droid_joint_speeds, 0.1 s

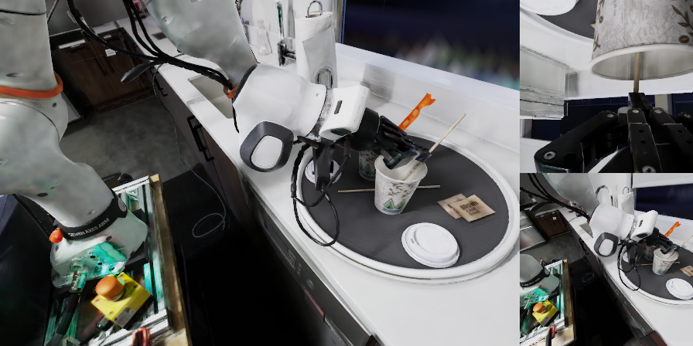R joints -4 27 -15 -136 9 224 5, 629 -264 162, 77 -43 -48, 49 87 1, 4. Camera 263 -500 490, 19 71 -67, 91 -38 -15

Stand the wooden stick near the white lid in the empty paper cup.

[-0.03, 0.06, 0.02, 0.06, -0.04, 0.05, 0.04, 0.97]
